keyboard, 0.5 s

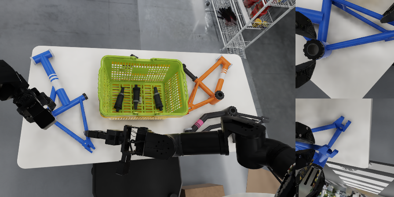R -91 818 139, -83 53 20, -56 -81 -16, 14. L -266 807 206, 2 100 -3, -71 -1 -70, 50. Camera 894, 18 92 35, 98 -20 0

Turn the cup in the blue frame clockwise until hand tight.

R> x11 L> i1 e41 l1 x16
